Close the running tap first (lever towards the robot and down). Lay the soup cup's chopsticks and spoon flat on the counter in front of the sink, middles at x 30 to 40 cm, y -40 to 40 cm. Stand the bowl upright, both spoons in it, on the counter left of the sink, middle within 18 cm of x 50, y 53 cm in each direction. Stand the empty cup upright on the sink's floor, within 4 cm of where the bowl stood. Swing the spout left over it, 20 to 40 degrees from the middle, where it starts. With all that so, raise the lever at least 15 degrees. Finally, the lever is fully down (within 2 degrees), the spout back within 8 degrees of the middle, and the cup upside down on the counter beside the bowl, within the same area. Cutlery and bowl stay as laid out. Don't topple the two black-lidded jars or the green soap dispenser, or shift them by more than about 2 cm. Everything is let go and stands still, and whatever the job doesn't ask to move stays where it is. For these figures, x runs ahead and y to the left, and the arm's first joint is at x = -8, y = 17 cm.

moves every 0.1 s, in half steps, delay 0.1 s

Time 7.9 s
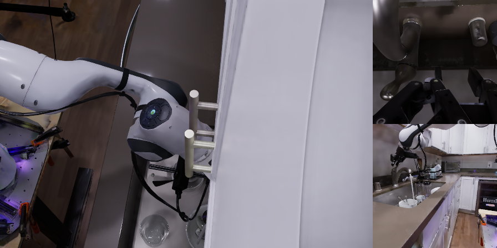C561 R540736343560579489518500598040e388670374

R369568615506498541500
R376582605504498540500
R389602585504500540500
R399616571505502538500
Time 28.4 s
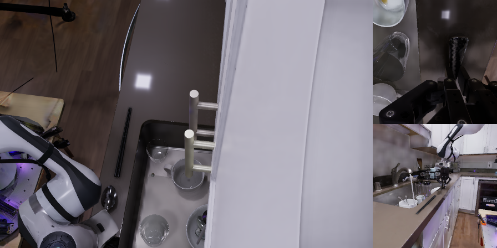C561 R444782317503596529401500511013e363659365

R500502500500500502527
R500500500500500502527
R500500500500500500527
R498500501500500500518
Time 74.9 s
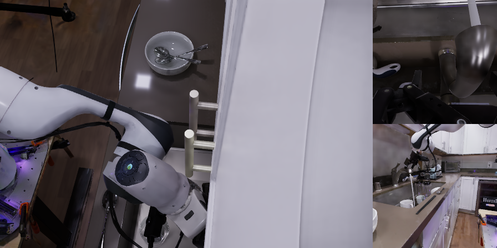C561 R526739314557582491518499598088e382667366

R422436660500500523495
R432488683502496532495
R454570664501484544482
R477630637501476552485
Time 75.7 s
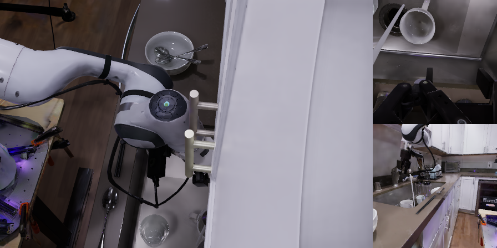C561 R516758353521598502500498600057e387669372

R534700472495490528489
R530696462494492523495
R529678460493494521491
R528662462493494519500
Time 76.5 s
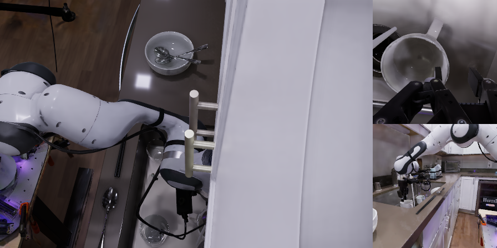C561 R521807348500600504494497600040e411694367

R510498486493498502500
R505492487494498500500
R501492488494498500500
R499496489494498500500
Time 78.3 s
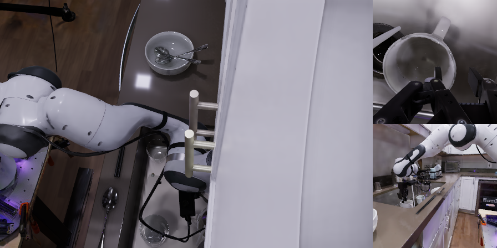C561 R521811347499600500493499600040e413698367

R508562502
R511536499
R513514499
R513502497
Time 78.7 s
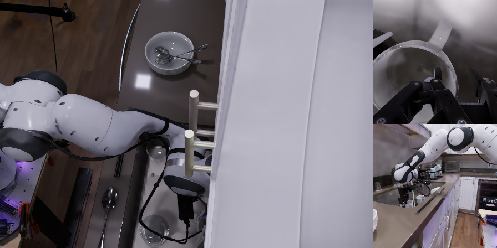C561 R520819347498600501493499600040e415701367

R513500497
R511500499
R508502500
R504502499
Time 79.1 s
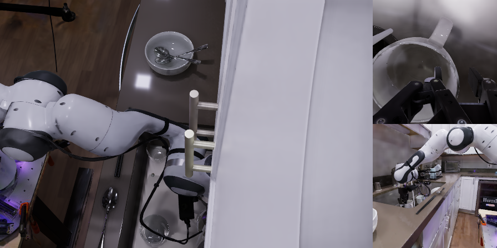C561 R521819347500600500493500600040e415702367

R504502499
R502504500
R502504500
hold
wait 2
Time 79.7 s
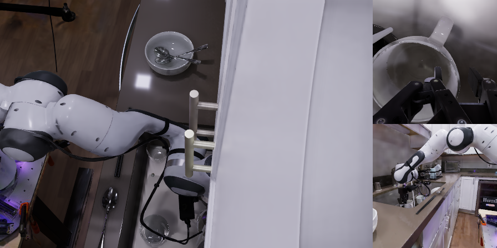C561 R522819347500600500493500600040e415702367

R502500500500500500460
R500500500500500500460
R500500500500500500463
R500500500500500500473
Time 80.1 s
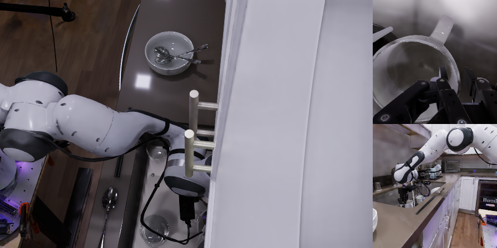C561 R522819347500600500493500600018e415702367

R500500500500500500482
R500500500500500500491
R498472500500500502495
R497444503500500502495
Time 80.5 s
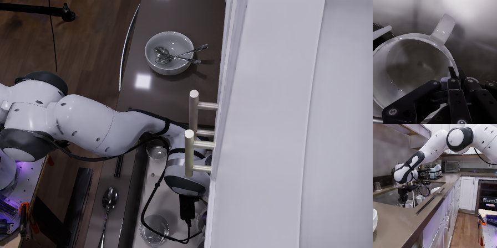C561 R522819348500600500493500600005e415702367

R496394509500500502495
R492348515
R473312543501478502495
R454296569501456504495
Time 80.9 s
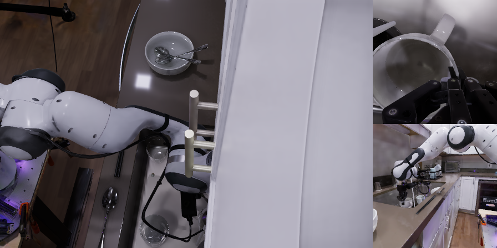C561 R524807348501600500492500600005e412697368

R430310596501430504495
R410334611501414504495
R396354616499404506495
R390366616499400506495
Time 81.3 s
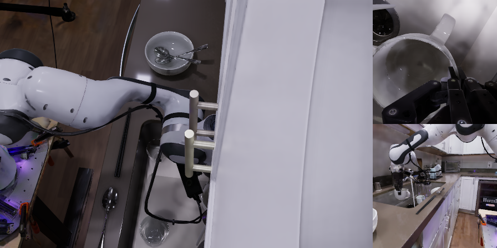C561 R520783363502600501458500591005e403684371

R390378614499398506495
R393384613497398503495
R395400613498398501495
R398414616498398501495
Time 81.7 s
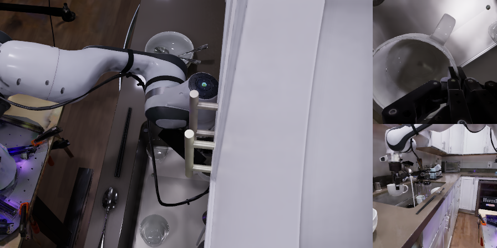C561 R510769381501600501420500560005e393673375

R401436621498398501495
R404454624498396501495
R408470627498396501495
R411480628496396501495
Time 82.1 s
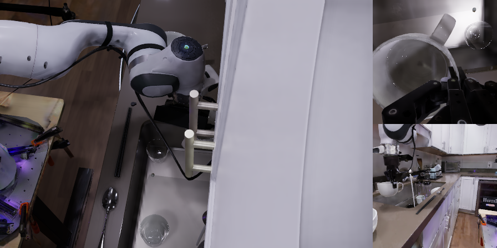C561 R500763401500600502401500515005e385667380

R421494616496406499495
R430504606498412500495
R450520566499440498495
R468530529499462496495
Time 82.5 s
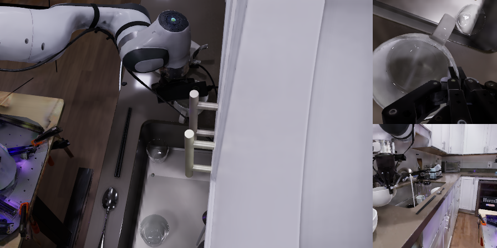C561 R490766419497600500404497473005e382666383

R483530502499480496495
R489528493501488496495
R495512495501490496495
R493508494501492496495
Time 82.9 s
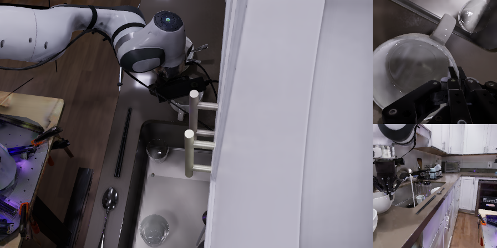C561 R489770420499600500405499468005e382666384

R491508496500492498495
R489508495500494498495
R487508495500494500495
R487508495500494500495
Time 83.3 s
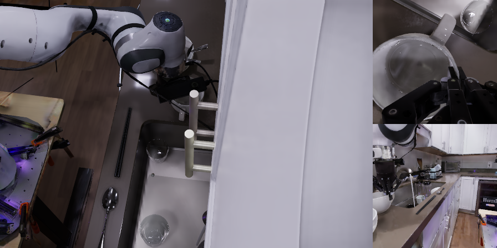C561 R490771420500600500406500467005e382666384

R485506494
R486506497
R486506497
R486504498
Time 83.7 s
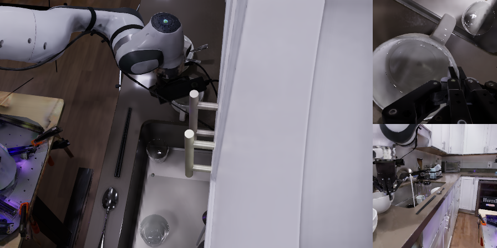C561 R490771420501600500406501465005e382665384

R486504498
R488504499
R490504499
R492504500
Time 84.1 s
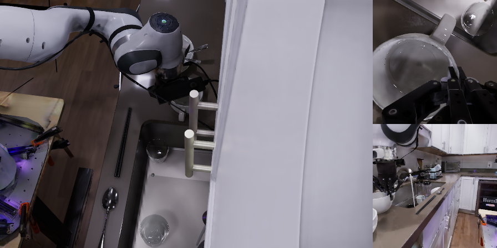C561 R489771420501600500407501464005e381665384

R494504500
R494504500
R494504500
R494504500
R494504500
R494504500
R494504500
R494504500
R494504500
R494504500500500502535
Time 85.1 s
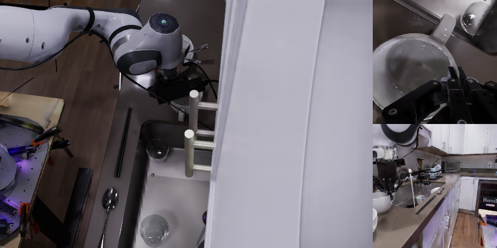C561 R489771420501600500406501465005e381665384

R494504500500500502535
R496502501500500502533
R509490504500500498524
R515444504503500497515
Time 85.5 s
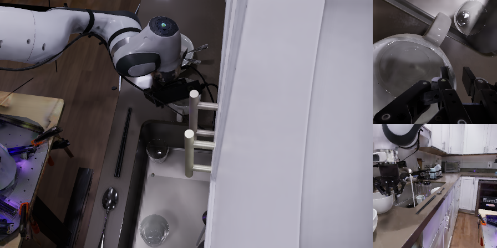C561 R485774419497600499406497465034e380665384

R516406500503500495506
R517390482521508499500
R518390461539514502500
R524426440558522507500
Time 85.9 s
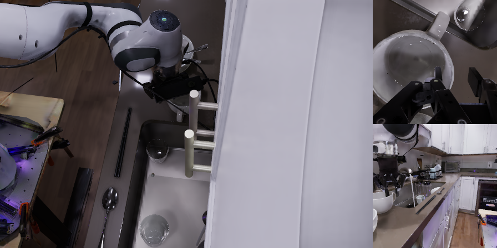C561 R486763419497600508405499468040e378663382

R530464425570526510500
R534494422576530511500
R537508427579530512500
R539516436579530512500
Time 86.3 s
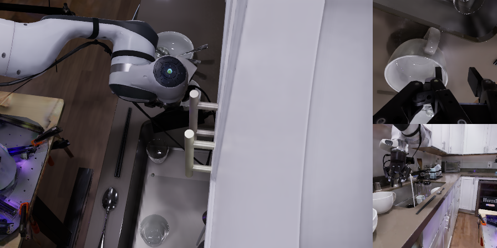C561 R489758407495589545401503484040e378664375

R540518442581528513500
R542522457582524509500
R544524472584520503500
R544530489587518500500
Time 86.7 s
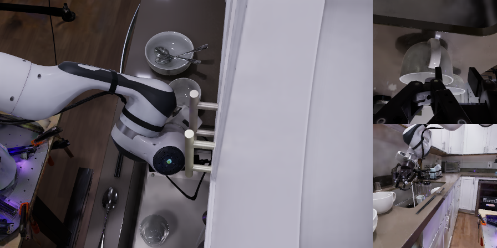C561 R491762400500561579400500499040e385669365

R543534501588516496500
R540534506584512495500
R539534508580512494500
R536524505566508494500
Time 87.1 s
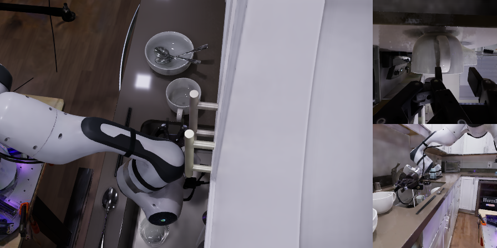C561 R494767401508523597400499508040e394680354

R532516502553508495500
R527504499533504494500
R524494496518502494500
R518488494507498496500
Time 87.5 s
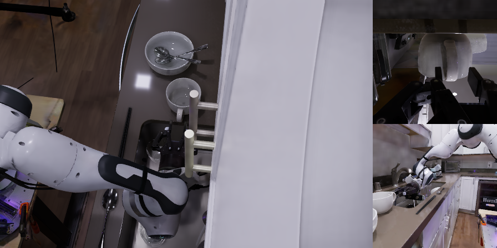C561 R496771401512501599401498512040e400689347

R514486495
R512488495
R509492496
R505498495
